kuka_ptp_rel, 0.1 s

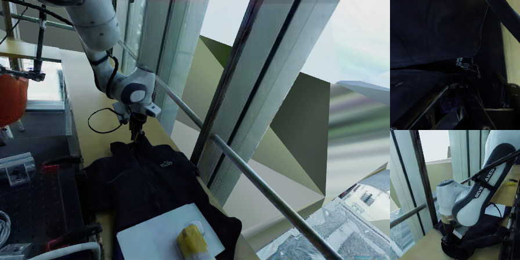R joints 31 55 -3 -94 3 150 26, 588 309 63, 1 0 -100, 0 100 0, 38. Camera 297 -409 631, 58 66 -48, 82 -50 29

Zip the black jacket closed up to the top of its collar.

PTP_REL {A1 0.19, A2 -1.94, A3 -0.20, A4 -0.61, A5 -0.15, A6 -1.49, A7 0.15}
GRIP(75.4)
